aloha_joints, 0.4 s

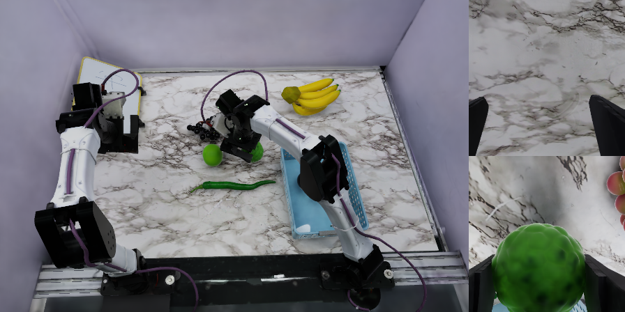R joints 39 138 125 -66 4 -28, 389 -23 53, 18 6 -98, 91 -40 14, 68. L joints 10 87 80 -56 6 10, 333 355 173, 46 -2 -89, -3 -100 1, 89. Camera -145 47 964, 49 -2 -87, -3 -100 0
[0.180, 1.523, 1.390, -0.971, 0.107, 0.175, 1.00, 0.688, 2.404, 2.173, -1.157, 0.069, -0.484, 0.76]

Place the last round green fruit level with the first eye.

[0.180, 1.523, 1.390, -0.971, 0.107, 0.175, 1.00, 0.697, 2.384, 2.089, -1.059, 0.083, -0.487, 0.30]
